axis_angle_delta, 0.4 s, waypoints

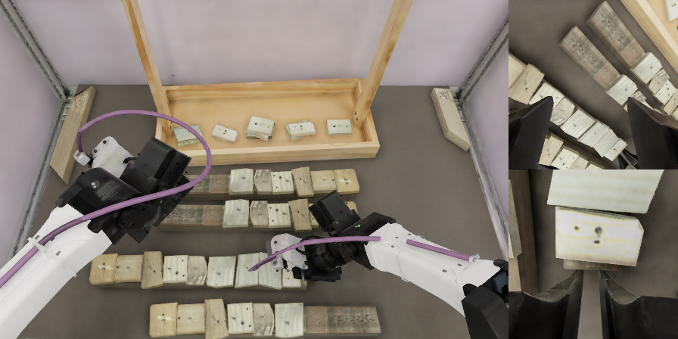R 213 -105 37, -7 50 -87, 100 9 -3, 17. L 292 186 222, 56 23 -79, 68 -68 28, 82. Camera -20 6 875, 51 1 -86, 1 -100 -1

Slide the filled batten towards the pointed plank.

right position: 1.7 5.3 0.6; rotation: 0.55 -0.62 -0.56 3.8; gripper: 1.6
left position: -3.5 -0.2 -3.6; rotation: -0.27 0.61 0.75 23.6; gripper: 8.2
